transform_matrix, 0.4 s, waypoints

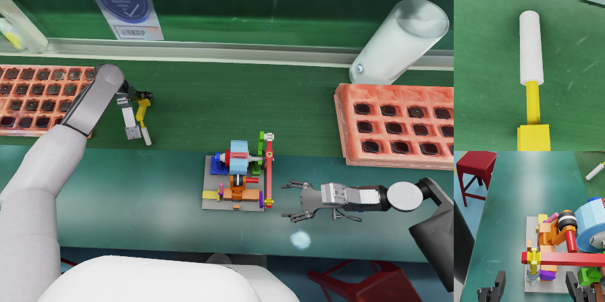R 233 -189 191, 1 83 -55, 100 0 1, 69. L 602 314 64, 37 11 -92, -25 97 2, 70. Camera 142 -32 841, 33 1 -94, 4 -100 0
right matrix: -0.005 1.000 0.009 0.233 0.553 -0.004 0.833 -0.189 0.833 0.010 -0.553 0.191; gripper: 0.069
left matrix: -0.895 -0.248 0.370 0.602 -0.223 0.969 0.109 0.314 -0.385 0.015 -0.923 0.064; gripper: 0.070

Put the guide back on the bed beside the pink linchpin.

right matrix: -0.006 1.000 0.009 0.233 0.553 -0.005 0.833 -0.189 0.833 0.010 -0.553 0.191; gripper: 0.070
left matrix: -0.896 -0.248 0.368 0.594 -0.224 0.969 0.108 0.312 -0.384 0.014 -0.923 0.028
